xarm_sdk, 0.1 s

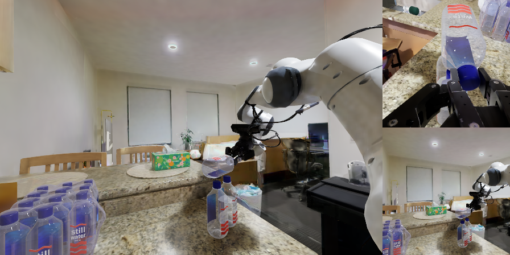R 460 -245 228, -6 91 -40, 100 8 4, 29. Camera 111 327 364, 72 -70 1, -70 -72 -2
arm.set_servo_cartesian([460.0, -244.9, 227.7, 173.6, -66.3, 100.5])
arm.set_gripper_position(280)

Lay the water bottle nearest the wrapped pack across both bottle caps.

arm.set_servo_cartesian([451.0, -240.0, 220.9, 180.7, -65.3, 94.2])
arm.set_gripper_position(3)
